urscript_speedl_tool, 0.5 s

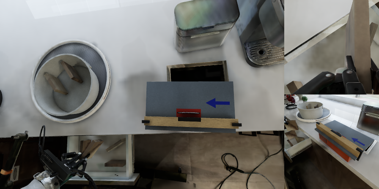R -392 807 -120, 36 82 44, 81 -4 -58, 17. Camera 881, -16 97 18, 99 16 0

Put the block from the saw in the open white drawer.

speedl(in_tool([-0.017, 0.000, 0.025, -0.01, -0.01, 0.01]), a=5)
rq_move(255)
